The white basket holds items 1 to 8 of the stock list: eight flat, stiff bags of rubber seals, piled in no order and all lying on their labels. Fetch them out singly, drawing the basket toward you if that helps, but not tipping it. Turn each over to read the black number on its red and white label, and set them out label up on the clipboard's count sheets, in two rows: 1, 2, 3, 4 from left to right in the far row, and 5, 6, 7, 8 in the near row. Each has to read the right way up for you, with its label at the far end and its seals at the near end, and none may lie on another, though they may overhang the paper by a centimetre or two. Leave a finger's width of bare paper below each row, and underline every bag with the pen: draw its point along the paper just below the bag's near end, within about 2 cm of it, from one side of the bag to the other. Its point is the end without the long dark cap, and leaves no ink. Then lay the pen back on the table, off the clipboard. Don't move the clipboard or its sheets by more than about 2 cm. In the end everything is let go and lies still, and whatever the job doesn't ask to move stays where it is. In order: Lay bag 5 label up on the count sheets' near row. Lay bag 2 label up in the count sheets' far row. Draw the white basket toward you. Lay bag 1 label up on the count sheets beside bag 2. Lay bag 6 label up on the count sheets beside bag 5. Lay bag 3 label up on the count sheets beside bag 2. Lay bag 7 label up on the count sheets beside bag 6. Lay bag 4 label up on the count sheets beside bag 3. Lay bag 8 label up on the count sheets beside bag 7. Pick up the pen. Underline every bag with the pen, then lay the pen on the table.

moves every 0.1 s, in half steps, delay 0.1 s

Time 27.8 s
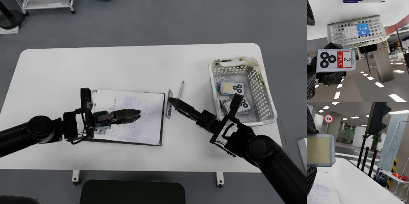C565 R502673324419506558518597515058e574620221 L485677315598503518507402482076e357638261

R468498490503498514490 L516496500499502488500
R477500491501500510490 L513496501499500490500
R488502495 L506500500
R495500497 L506500500499500494500
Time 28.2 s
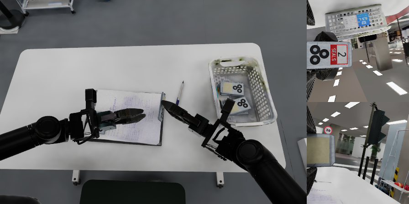C565 R497673323418500558511598516058e572624220 L488676315598496517500402483076e361640262

L509496502500502492500
L512496499499502490500
L512496499499500490500
L512498499499500490500
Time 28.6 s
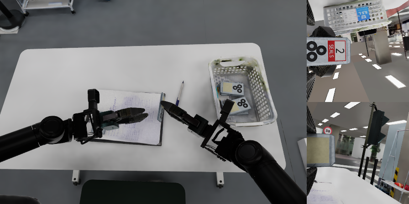C565 R497672323418500558511598516058e572624220 L490674315598489517492402483076e364641263

L508500500
hold
hold
hold
